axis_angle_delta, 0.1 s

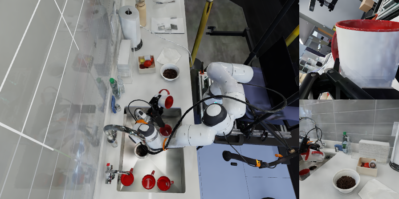R 369 80 104, -50 -86 -7, -40 30 -87, 80. Camera 419 673 1262, 3 -45 -89, -100 -7 0

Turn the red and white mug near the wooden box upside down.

position: 0.4 0.4 1.2; rotation: -0.58 -0.82 -0.02 32.6; gripper: 4.0
